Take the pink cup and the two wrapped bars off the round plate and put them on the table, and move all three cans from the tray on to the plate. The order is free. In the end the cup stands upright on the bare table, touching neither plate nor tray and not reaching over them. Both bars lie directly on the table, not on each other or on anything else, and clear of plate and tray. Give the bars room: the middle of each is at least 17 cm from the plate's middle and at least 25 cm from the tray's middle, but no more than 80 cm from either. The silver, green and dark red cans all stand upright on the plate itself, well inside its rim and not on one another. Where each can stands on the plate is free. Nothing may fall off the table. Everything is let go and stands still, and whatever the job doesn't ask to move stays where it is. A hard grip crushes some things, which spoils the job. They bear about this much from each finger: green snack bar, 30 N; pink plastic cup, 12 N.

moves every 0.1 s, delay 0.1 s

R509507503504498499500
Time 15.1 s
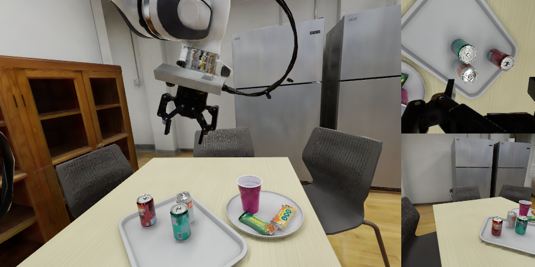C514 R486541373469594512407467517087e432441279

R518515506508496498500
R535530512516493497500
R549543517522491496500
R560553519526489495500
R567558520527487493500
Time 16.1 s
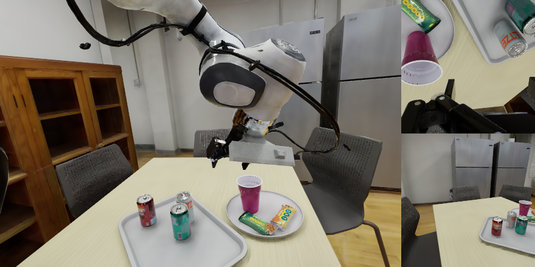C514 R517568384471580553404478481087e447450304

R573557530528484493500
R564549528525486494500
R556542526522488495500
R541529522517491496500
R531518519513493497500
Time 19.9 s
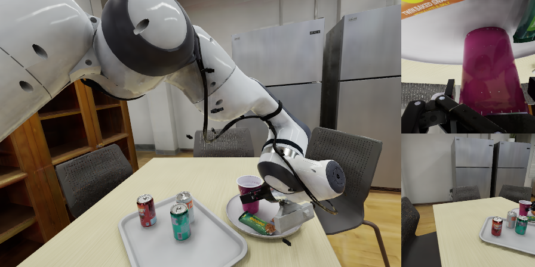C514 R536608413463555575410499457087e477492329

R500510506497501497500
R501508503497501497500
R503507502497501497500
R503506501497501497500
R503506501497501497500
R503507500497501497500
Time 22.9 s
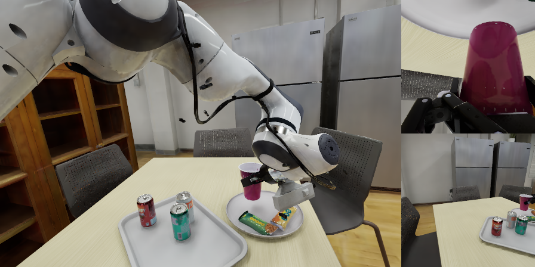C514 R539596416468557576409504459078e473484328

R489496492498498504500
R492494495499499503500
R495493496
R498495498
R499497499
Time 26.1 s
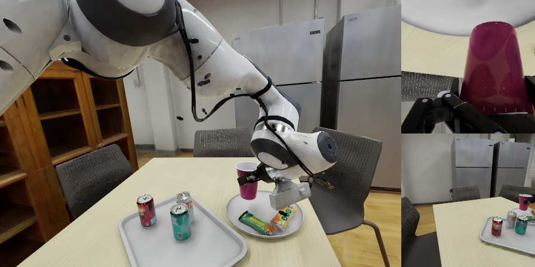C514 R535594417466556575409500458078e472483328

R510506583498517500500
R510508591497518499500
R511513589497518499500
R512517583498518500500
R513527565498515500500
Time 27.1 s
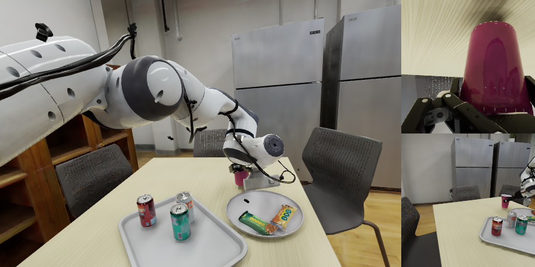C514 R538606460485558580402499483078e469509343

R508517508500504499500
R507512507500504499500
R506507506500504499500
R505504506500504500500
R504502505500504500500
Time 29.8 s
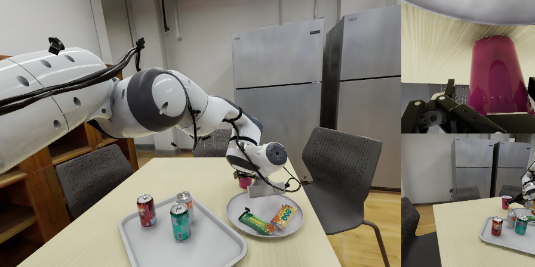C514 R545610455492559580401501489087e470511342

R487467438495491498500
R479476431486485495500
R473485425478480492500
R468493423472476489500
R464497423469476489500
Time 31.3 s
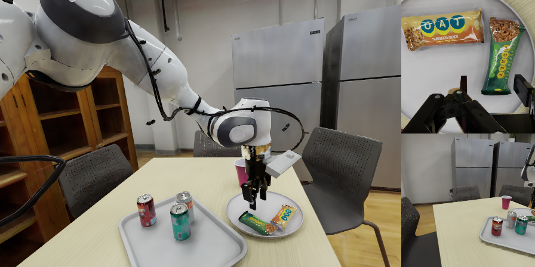C514 R539607394501600503428503431060e448481343

R486497482497498502500
R487497484498499503500
R486496486499499503500
R486497487499499503500
R487497489499499503500
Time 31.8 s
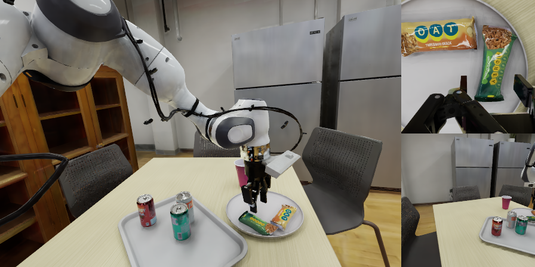C514 R539607391502600500429502429060e447480343

R489498493
R492499497
R495500499
R499501500
R502502501
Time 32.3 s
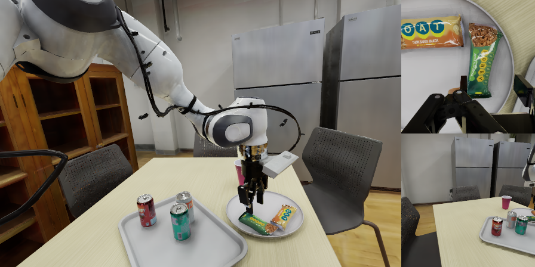C514 R535606388500600500430500429060e446477341

R503502501
R504502501
R504502501
R504502501
R504502501
R503502501
R503502502
R503501502
R503501502
R503501502
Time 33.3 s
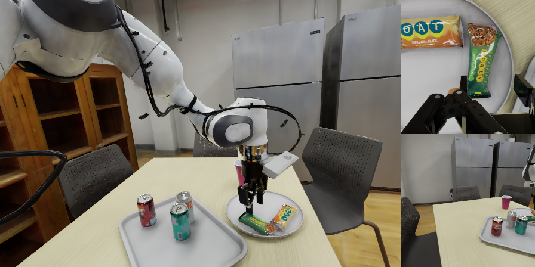C514 R535606388500600500430500429060e446477341

R502502501
R501502500
hold
hold
hold
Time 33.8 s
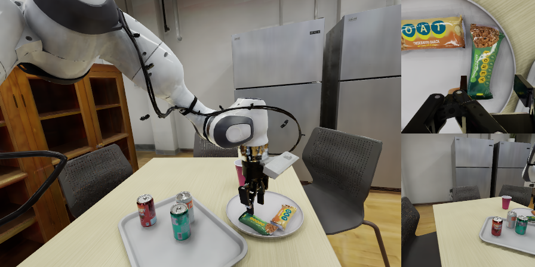C514 R536607388500600499430500429060e447478342

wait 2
R502507501500506500500
R504516502500511500500
R505525503501516500500
R506531504501517500500
R506528505501514500500
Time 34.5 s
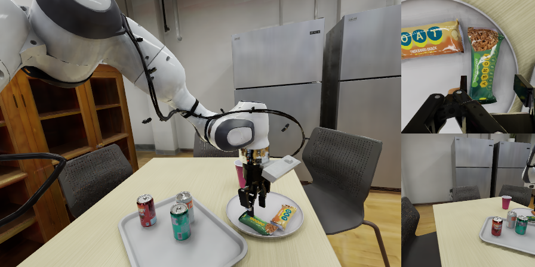C514 R536610388500600499423499436060e447480343

R505525505501510499500
R503520505502506499500
R502517505502504499500
R501512505502502500500
R501510504
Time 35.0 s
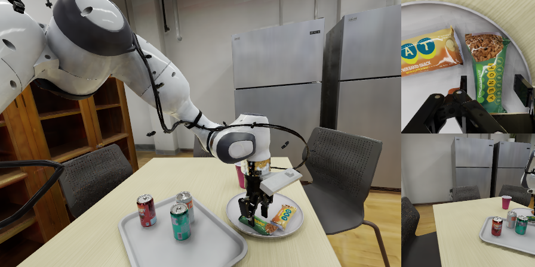C514 R537618388500600498418499443060e449486345

R501509504
R501510504
R501508504
R501508503
R500508503
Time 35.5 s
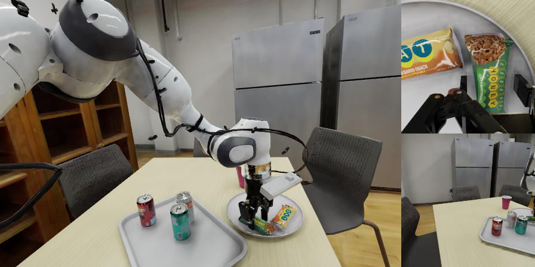C514 R537621388499600498418498443060e450488346

R500507503
R501505503
R501503503
R501502504
R501501504
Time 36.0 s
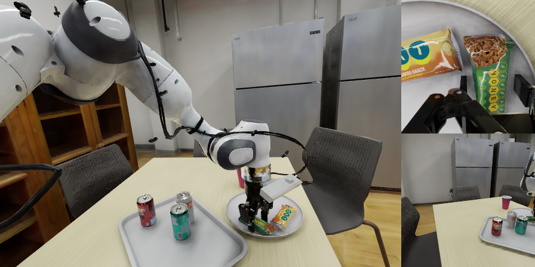C514 R537623388499600498418498443060e451488346

R501501504
R501502502
R500502501
hold
hold
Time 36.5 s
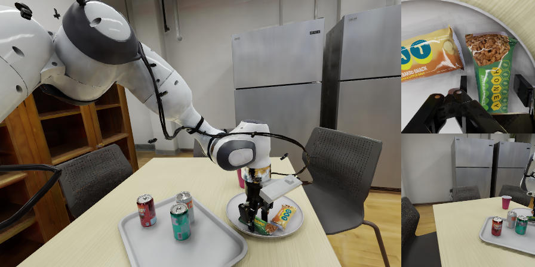C514 R537623389500600500417500445060e451489346

hold
hold
R500499500500500500480
R500499500500500500480
R500499499500500500482
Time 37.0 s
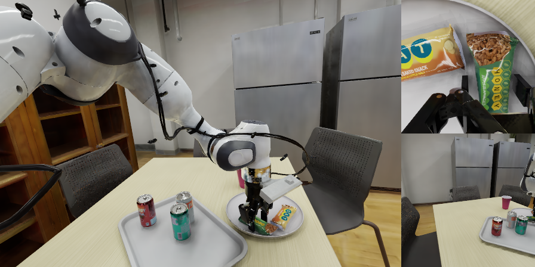C514 R537623389500600500417500444052e451489346

R499500499500500500492
R499500498
hold
R499492498
R499483498
R499467498
R499451498
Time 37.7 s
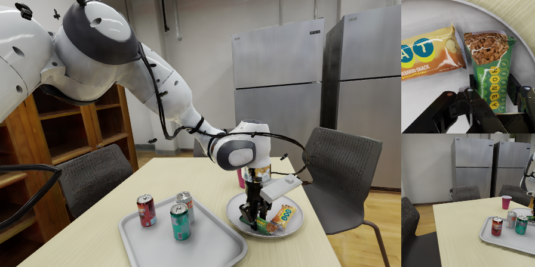C514 R538623389500600500417500444040e451488346

R496455498
R490465495
R487479493497501503500
R487488491496501503500
R488492491496501502500
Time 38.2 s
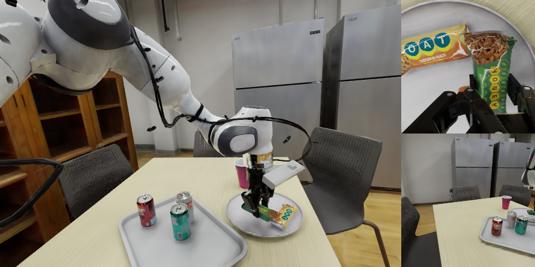C514 R540613391502600503418503443040e449483344

R489492491496501502500
R491492494497501501500
R493492497
R496494498
R499497499
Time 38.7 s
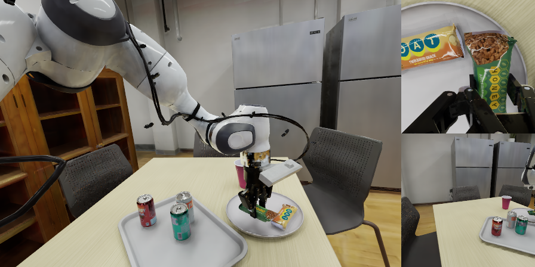C514 R537611389500600499417500444040e448482344

hold
R502501500
R502502501
R502502501
R502502501
R502502501
R502502501
R502502501
R502502501
R502502501
R502502501
R502502501
R502502501
R502502501
R502501502
R501501502
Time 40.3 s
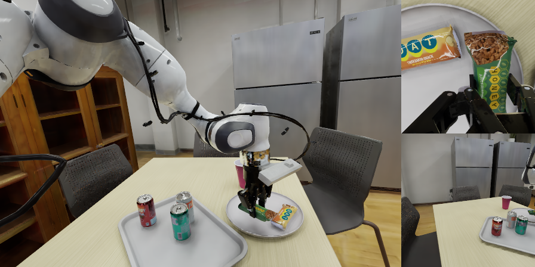C514 R537611388500600499417500444040e447481343

R501500503
R501500502
R502500502
hold
hold
hold
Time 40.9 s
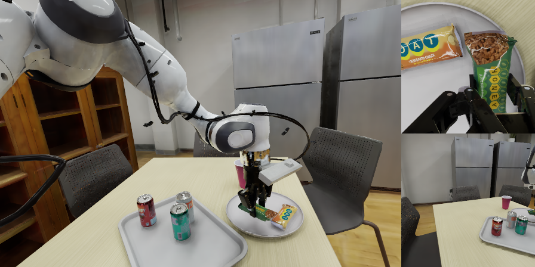C514 R537611389500600499417500444040e448481343

hold
R494500511500507500500
R489500522501514500500
R480500539500525500500
R472501552500533500500
R466501562499538501500
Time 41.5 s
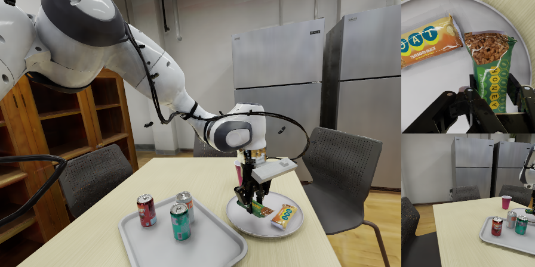C514 R535610395500600501410501457040e446483345

R465502565499540501500
R467502565499541500500
R470502563499542500500
R472502562499542500500
R472502562498542500500
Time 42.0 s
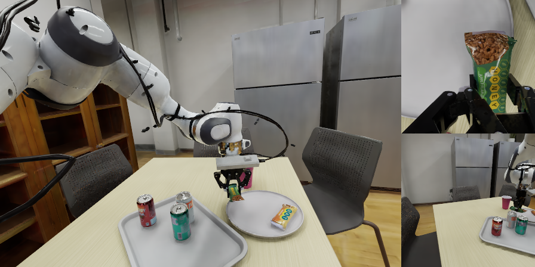C514 R521611419500600501400500506040e440490351

R476508556498539500500
R478515551498537500500
R485524537498525499500
R491531525498514499500
R495530514499507500500
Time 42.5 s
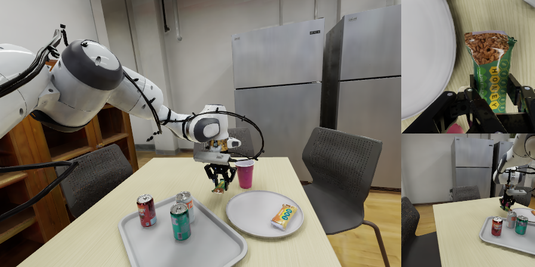C514 R512615437500600501412500547040e438502355

R498526508499504500500
R500518505
R500511506
R499505506
R498502506
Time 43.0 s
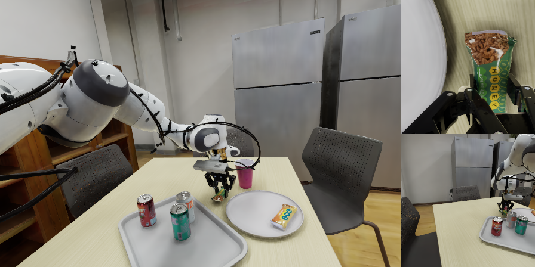C514 R512623438501600499414502550040e439510357

R497500506
R496499506
R496499505
R497500504
R498500501
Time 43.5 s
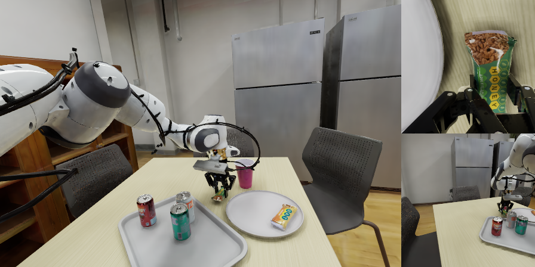C514 R512624440501600500414501551040e439511357

hold
hold
R500499498
hold
hold
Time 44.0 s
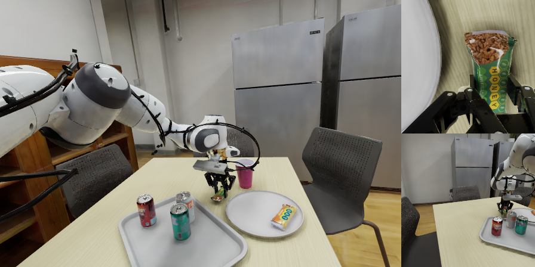C514 R512624440500600500414500551040e439511357

hold
hold
hold
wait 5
R500500499500500500527
R500501499500500500527
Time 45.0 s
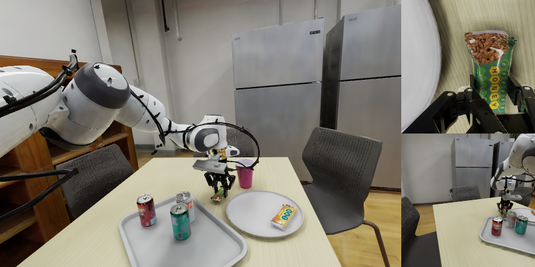C514 R511624440500600499414501551041e439512357

R500500499500500500524
R499499499500500500515
R499489499500500500506
R499480499
R499469499
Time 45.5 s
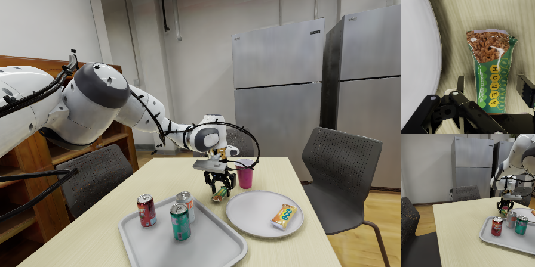C514 R512623440501600499414501551066e439511357

R497460499
R509458486500502502500
R521460472500503502500
R538471455499505502500
R549481444499505502500
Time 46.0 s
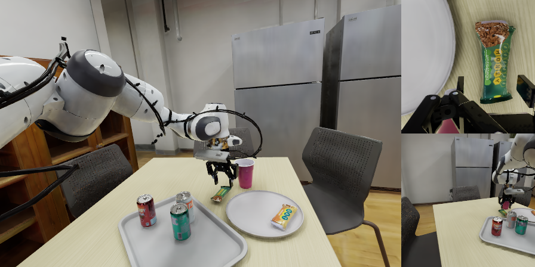C514 R517611439502600500416502554066e439506356

R555489438499505503500
R558493437500505503500
R558494439500505502500
R557493442501505502500
R554492447501504501494
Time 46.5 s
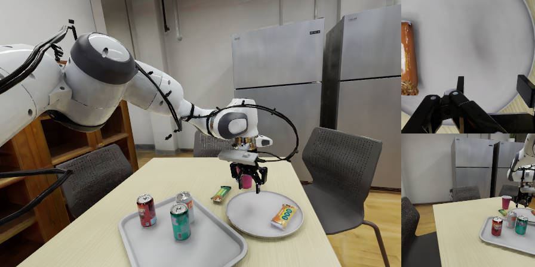C514 R540609417501600499422502563066e448501352

R552492450501504501494
R543492458501502501495
R536492466501501501500
R525493478
R517493487501499501500
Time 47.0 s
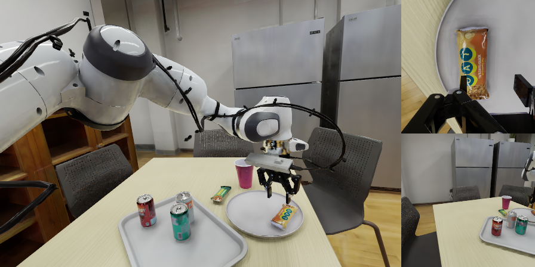C514 R559608398501600499428502569060e458500347

R508494496
R503495500501497502500
R501495502501497502500
R501496502501497502500
R501496502501497501500
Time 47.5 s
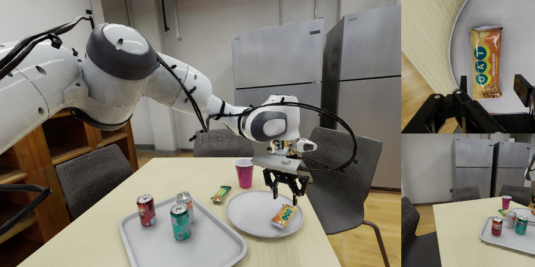C514 R562607396501600499429501570060e460500346

R501496502501497501500
R501497501501497501500
R500497501
R499497501
R499498500
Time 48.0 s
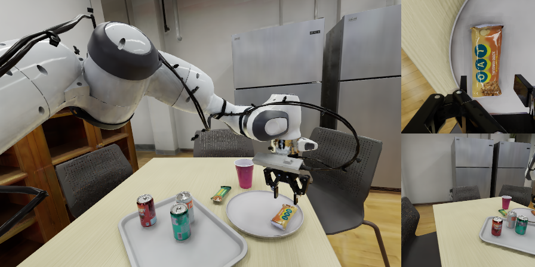C514 R563607396500600500427500569060e462500345

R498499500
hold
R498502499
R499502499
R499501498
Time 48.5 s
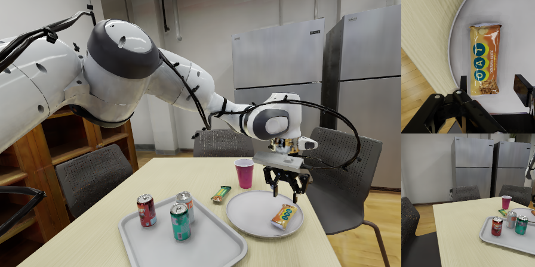C514 R562606397500600500427500568060e462499345

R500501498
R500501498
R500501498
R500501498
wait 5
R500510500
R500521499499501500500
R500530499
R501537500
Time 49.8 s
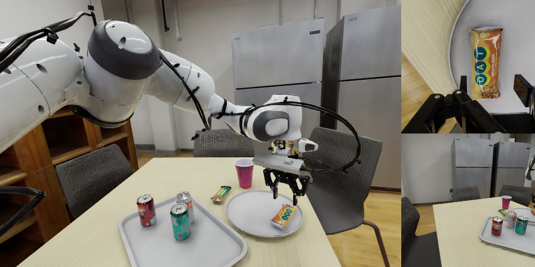C514 R561608395499600499427500568060e462500345

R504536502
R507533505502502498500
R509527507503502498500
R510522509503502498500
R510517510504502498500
